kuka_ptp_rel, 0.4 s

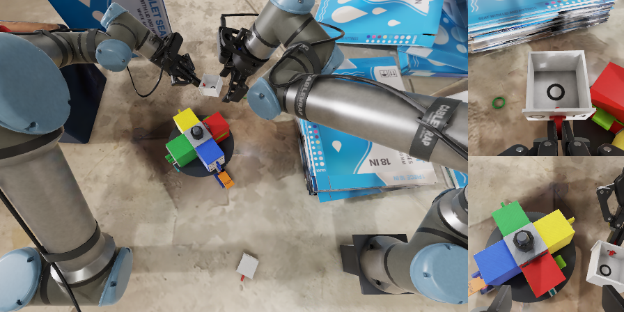R joints -43 -113 -97 -41 110 -44, 492 27 355, -4 49 -87, 100 8 0, 84. L joints -91 -127 -94 -62 48 109, 602 126 233, -19 -68 -71, -96 27 0, 8. Camera 75 7 945, 33 -1 -94, -1 -100 1

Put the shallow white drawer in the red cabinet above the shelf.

R: PTP_REL {A1 0.04, A2 0.28, A3 -0.03, A4 -0.53, A5 0.44, A6 -0.80}
R: GRIP(83.6)
L: GRIP(0.0)
